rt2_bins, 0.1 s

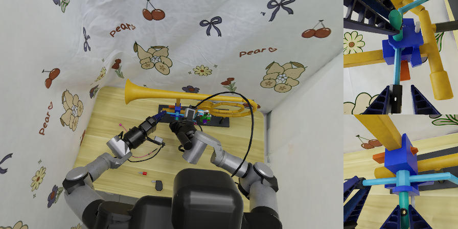R 489 48 181, 70 28 -65, 1 -92 -39, 12. L 525 115 181, 70 -71 -5, 3 10 -99, 28. Camera 20 56 1292, 41 2 -91, 7 -100 1

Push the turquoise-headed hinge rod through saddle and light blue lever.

0 129 127 128 126 128 128 195 128 128 128 128 128 128 185
